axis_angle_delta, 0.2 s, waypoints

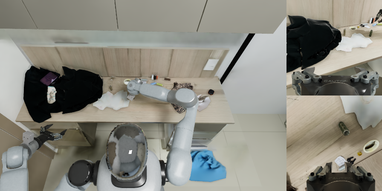R 675 -47 108, 59 -13 -80, 51 83 24, 33. L 298 460 200, 77 -28 -58, -35 -94 -1, 101. Camera -137 -37 1195, 56 -2 -83, -1 -100 2

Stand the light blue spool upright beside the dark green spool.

right position: 1.7 -1.9 -0.1; rotation: 0.53 -0.01 -0.85 5.6; gripper: 3.4
